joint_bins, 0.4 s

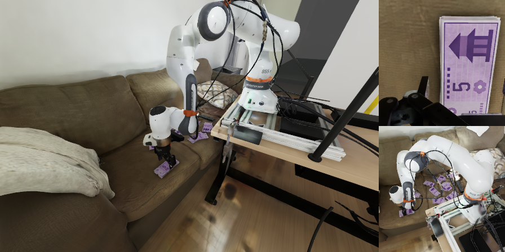R joints 49 69 5 -101 -28 170 -4, 299 468 192, 1 0 -100, -99 14 -1, 88. Camera -76 812 779, 44 -70 -56, -85 -53 0

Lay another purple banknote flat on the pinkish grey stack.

79 127 141 134 142 114 123 255
